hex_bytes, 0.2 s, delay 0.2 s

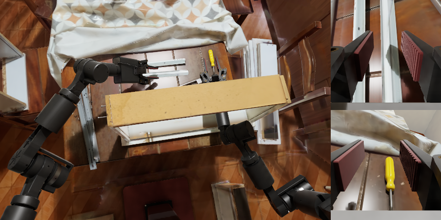R 273 911 459, -4 26 96, 96 -26 11, 44. L 32 950 412, 66 70 27, 8 30 -95, 35. Camera 994, 8 97 25, 100 -8 0

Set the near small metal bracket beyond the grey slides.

80080080080080080077D61E85D5CC88C72D600947
